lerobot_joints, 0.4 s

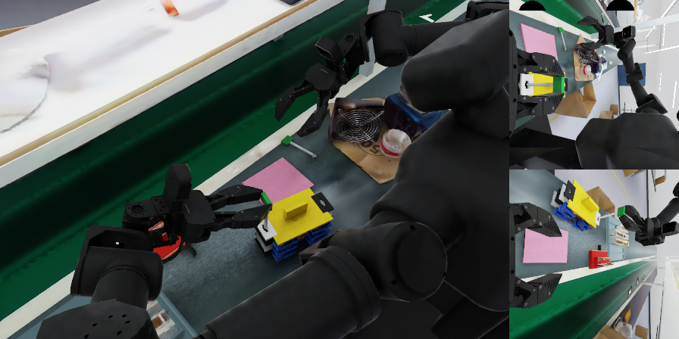R joints -56 -67 69 -111 -50 15 48, 422 -73 153, 1 83 -55, 100 -1 0, 75. L joints 52 100 21 -109 63 -29 -67, 270 172 210, -26 -91 -31, -96 28 0, 33. Camera -56 497 862, 47 -44 -77, -69 -73 0
{"right_j1.pos": -56.5, "right_j2.pos": -66.6, "right_j3.pos": 68.6, "right_j4.pos": -111.0, "right_j5.pos": -50.3, "right_j6.pos": 15.5, "right_j7.pos": 48.3, "right_grip.pos": 69, "left_j1.pos": 51.9, "left_j2.pos": 100.3, "left_j3.pos": 21.1, "left_j4.pos": -109.3, "left_j5.pos": 63.0, "left_j6.pos": -29.2, "left_j7.pos": -67.0, "left_grip.pos": 31}

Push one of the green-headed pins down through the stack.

{"right_j1.pos": -56.5, "right_j2.pos": -66.6, "right_j3.pos": 68.6, "right_j4.pos": -111.0, "right_j5.pos": -50.3, "right_j6.pos": 15.5, "right_j7.pos": 48.3, "right_grip.pos": 69, "left_j1.pos": 53.9, "left_j2.pos": 101.7, "left_j3.pos": 21.2, "left_j4.pos": -108.3, "left_j5.pos": 62.9, "left_j6.pos": -31.1, "left_j7.pos": -66.0, "left_grip.pos": 19}
